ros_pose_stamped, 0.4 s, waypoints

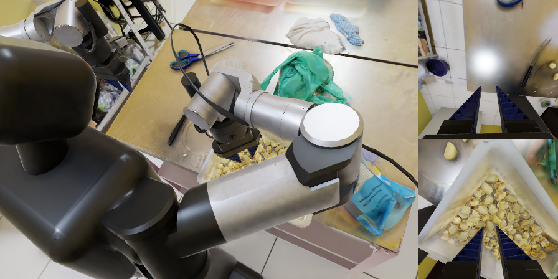R 261 -156 55, 1 0 -100, 74 -67 0, 30. L 301 295 129, 0 1 -100, 17 -99 -1, 37. Camera 29 -436 814, 27 46 -85, 48 -83 -29
right_pose: {position: {x: 0.2608, y: -0.1562, z: 0.0552}, orientation: {x: 0.913, y: 0.408, z: 0.003, w: 0.001}}
right_gripper: {position: 0.0298}
left_pose: {position: {x: 0.3008, y: 0.2953, z: 0.1289}, orientation: {x: -0.996, y: -0.084, z: -0.002, w: 0.004}}
left_gripper: {position: 0.0366}

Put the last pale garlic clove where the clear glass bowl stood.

right_pose: {position: {x: 0.2599, y: -0.1565, z: 0.0516}, orientation: {x: 0.913, y: 0.407, z: 0.000, w: 0.001}}
right_gripper: {position: 0.0000}
left_pose: {position: {x: 0.3008, y: 0.2954, z: 0.1289}, orientation: {x: -0.996, y: -0.084, z: -0.002, w: 0.004}}
left_gripper: {position: 0.0378}
